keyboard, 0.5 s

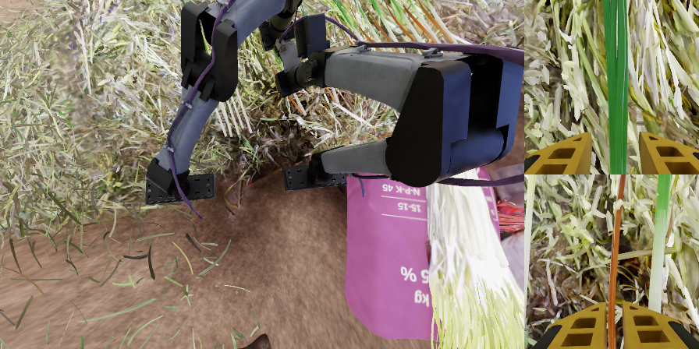R 93 488 400, -28 83 48, 88 2 47, 7. L 64 488 554, -4 91 42, 95 -10 31, 30. Camera 655, 5 98 19, 100 -5 0

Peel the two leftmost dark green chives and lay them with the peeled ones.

R> x5 L> a1 r1 x22
